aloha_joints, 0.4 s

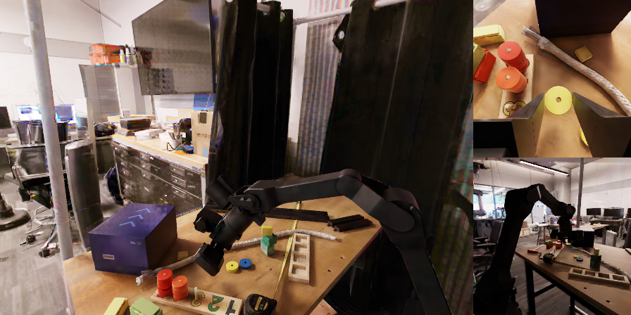R joints 4 115 95 -34 -8 -11, 519 63 72, 57 18 -80, 31 -95 1, 33. Camera 158 447 480, 54 -80 -25, -83 -56 -1
[0.076, 2.014, 1.656, -0.590, -0.135, -0.194, 0.38]

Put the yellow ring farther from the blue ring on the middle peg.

[0.083, 2.008, 1.670, -0.609, -0.132, -0.188, 0.35]
